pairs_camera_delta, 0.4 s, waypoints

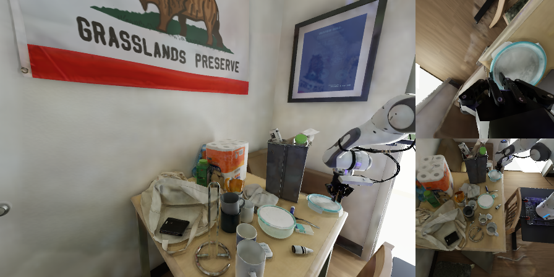R 741 352 891, -2 98 22, -99 -6 16, 25. Camera 563, 2 -98 -20

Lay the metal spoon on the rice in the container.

position x=-13 y=-49 z=-26 rotation rx=-0.4 ry=-0.4 rz=-0.4 grip=+1
